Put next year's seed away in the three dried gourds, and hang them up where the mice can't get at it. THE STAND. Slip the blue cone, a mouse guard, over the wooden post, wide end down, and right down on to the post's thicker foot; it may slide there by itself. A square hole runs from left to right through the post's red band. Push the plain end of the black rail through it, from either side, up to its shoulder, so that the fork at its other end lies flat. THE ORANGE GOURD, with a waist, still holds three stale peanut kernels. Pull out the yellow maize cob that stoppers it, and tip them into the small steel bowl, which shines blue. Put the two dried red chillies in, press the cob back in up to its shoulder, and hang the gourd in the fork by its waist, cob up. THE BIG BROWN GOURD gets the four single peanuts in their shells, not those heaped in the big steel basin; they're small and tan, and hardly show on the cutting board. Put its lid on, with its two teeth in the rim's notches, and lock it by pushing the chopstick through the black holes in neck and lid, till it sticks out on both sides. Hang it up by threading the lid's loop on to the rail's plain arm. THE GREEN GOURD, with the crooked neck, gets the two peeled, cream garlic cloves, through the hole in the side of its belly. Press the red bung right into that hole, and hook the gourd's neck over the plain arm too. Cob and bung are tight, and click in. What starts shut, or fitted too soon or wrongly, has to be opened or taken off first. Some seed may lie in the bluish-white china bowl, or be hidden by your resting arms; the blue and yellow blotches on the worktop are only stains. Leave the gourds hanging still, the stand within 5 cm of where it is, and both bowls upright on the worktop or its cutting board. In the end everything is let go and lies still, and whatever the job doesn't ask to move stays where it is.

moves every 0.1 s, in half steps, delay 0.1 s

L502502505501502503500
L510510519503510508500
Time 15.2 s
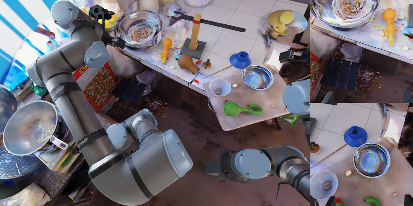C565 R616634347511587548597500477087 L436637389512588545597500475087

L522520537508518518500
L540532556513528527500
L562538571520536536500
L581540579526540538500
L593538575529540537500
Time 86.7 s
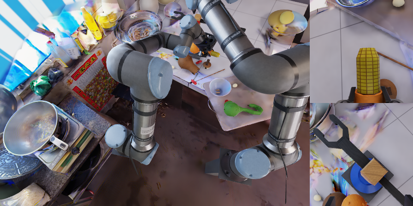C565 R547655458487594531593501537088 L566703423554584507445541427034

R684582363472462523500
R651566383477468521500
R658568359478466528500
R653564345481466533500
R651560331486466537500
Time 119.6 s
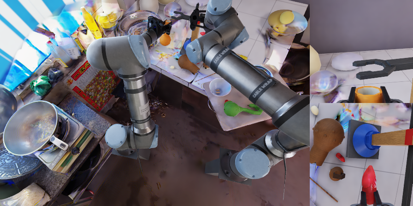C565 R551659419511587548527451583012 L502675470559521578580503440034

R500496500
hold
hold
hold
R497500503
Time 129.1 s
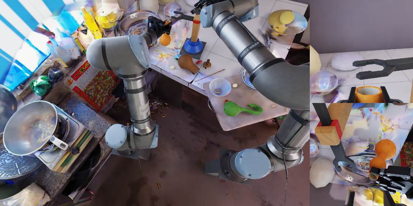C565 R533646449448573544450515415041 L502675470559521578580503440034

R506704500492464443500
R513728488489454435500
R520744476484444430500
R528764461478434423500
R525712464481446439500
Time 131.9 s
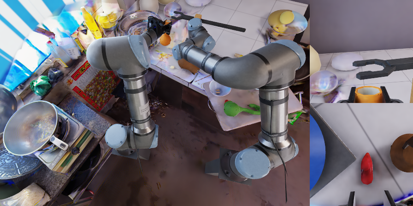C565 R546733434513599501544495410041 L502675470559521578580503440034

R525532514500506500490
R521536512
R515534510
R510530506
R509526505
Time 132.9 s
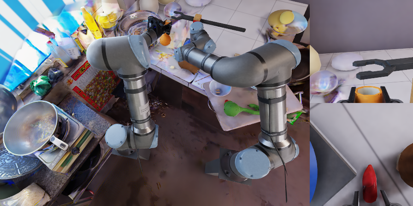C565 R549740436513599501542495409030 L502675470559521578580503440034

hold
hold
R502500501500500500470
R502500501500500500470
R502500501500500500470
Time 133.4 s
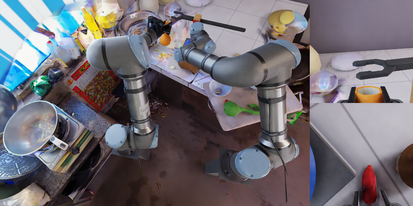C565 R549741436513599501542495409030 L502675470559521578580503440034

hold
R493454491501504503484
R485408483502506507489
R468370460502514516489
R452346441504520523489
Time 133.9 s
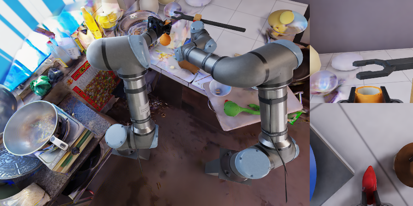C565 R549735435512599501540496409012 L502675470559521578580503440034

R456376447503518520490
R451380455504524527490
R447382466504528534490
R442388488506534541490
R443394510506538545490
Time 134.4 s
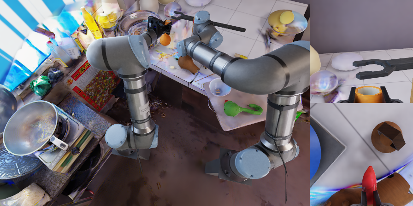C565 R541716429498600502529503404012 L502675470559521578580503440034

R444402528506542550490
R445408543508544552490
R446408552508544552490
R448410557508544552490
R448410557508544552490
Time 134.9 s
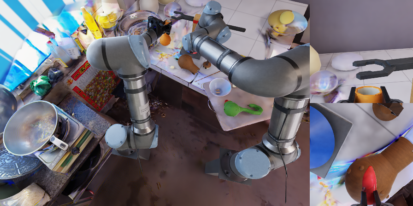C565 R534704433476597508507510401012 L502675470559521578580503440034

R450412558508544552490
R450412558509546553490
R449414560509546555490
R450416558507546554490
R450418556507544554490
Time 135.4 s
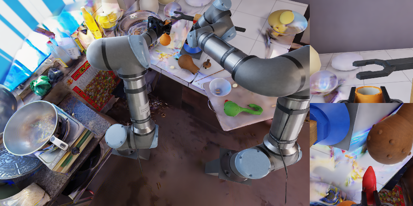C565 R526691442454586521480513403011 L502675470559521578580503440034

R450420556507544554490
R450420556508544552490
R450420556508544552490
R452420557508544552490
R450418556507544554490
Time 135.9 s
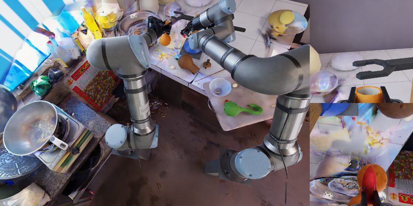C565 R519679451439570537455508411011 L502675470559521578580503440034

R450418556507544554490
R449418555507544554490
R450420556507544554490
R450418556507544554490
R450416556507544554490
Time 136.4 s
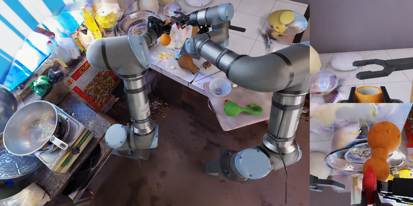C565 R512668460433550555435495424011 L502675470559521578580503440034

R451418554508542552490
R453420555506540552490
R458434548506536545490
R462446543506532541490
R471466530506524530490
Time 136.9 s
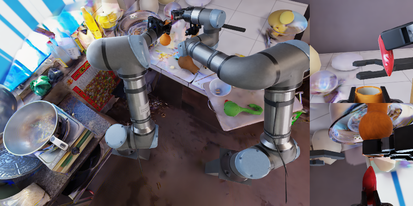C565 R505656468436531571423479440011 L502675470559521578580503440034

R479482520503516520490
R487494512501510513490
R492502505502506507490
R494504504
R495506502
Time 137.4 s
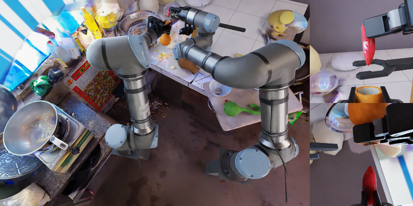C565 R503654471440523577421471446011 L502675470559521578580503440034

R496508500
R496508500
R496508500499500502490
R496508500
R496508500
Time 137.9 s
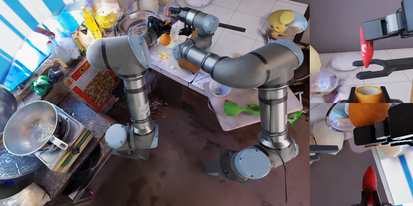C565 R503655472440522577420471447011 L502675470559521578580503440034

R496508499
R496508499
R496508499
R496508499
R496506499
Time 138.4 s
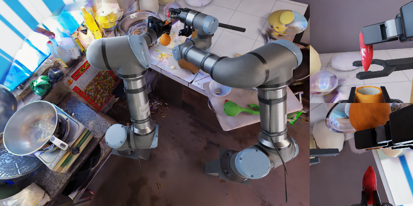C565 R503656472440522577421471447011 L502675470559521578580503440034

R496504499
R496504499
R496502499
hold
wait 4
R499512497501500498490
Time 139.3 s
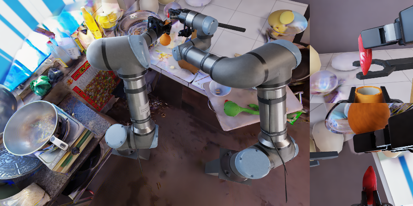C565 R502657471440522577421471447011 L502675470559521578580503440034

R496522494500500496490
R493534491498498493490
R491542490497498490490
R491544490496498488490
R491548490496496488490
R491548490496496488490
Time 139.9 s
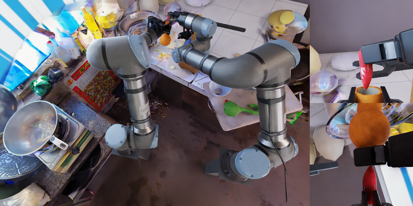C565 R501662470440525576420473446011 L502675470559521578580503440034

R491544490498496489490
R495532492499498491490
R496522494
R499512497499500497517
R501506498499500497517
